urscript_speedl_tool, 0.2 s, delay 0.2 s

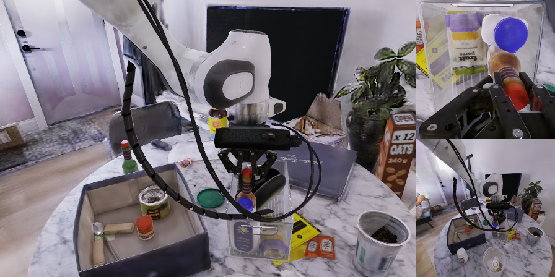R 68 423 561, -1 100 -2, -98 0 18, 26. Camera 589, -3 47 88, 100 6 0

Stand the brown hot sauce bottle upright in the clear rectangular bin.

speedl(in_tool([0.000, -0.001, 0.027, 0.00, 0.00, 0.00]), a=5)
rq_move(255)
